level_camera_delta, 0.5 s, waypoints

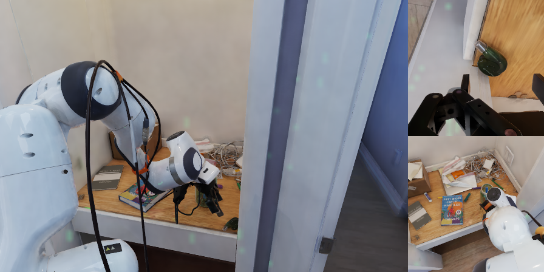R 61 662 762, 46 89 2, 2 -4 100, 76. Camera 761, 0 43 90, 100 0 0

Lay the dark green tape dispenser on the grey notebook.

R521523503503512491501
